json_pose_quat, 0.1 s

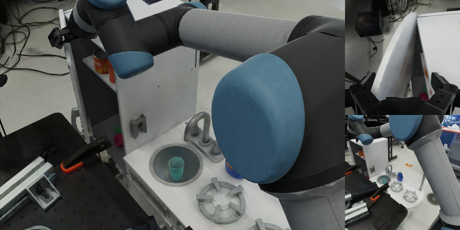R 899 136 398, 69 3 -73, -1 -100 -5, 85. Camera 118 403 914, 58 -41 -70, -58 -81 0
{"arm": {"position": [0.899, 0.136, 0.398], "rotation": [0.021, -0.929, 0.016, -0.369], "gripper": 0.085}}

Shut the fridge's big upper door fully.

{"arm": {"position": [0.893, 0.118, 0.406], "rotation": [0.015, -0.928, -0.006, -0.373]}}
